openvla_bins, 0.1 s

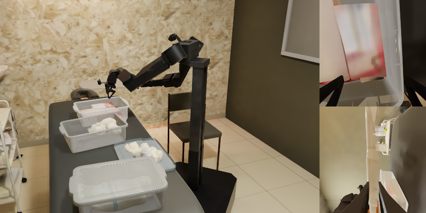R -281 -210 2570, -96 6 -27, -3 95 32, 14. L -401 -92 2242, -27 91 33, -29 -40 87, 99. Base. Camera 845, 0 -94 -34

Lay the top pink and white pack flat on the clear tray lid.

128 128 128 128 128 128 0 128 129 128 128 128 127 254 128 128 128
